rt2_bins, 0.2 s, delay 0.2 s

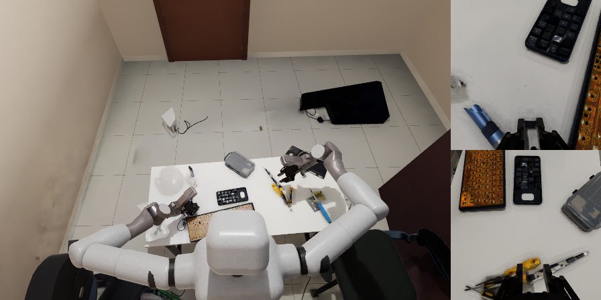R 437 -278 131, -6 61 -79, 100 8 -1, 28. L 366 174 18, 35 -56 -75, -85 -53 0, 16. Camera -116 24 1296, 54 -2 -84, -8 -100 -2

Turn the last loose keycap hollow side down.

0 128 128 128 128 128 128 152 128 127 135 128 128 127 221
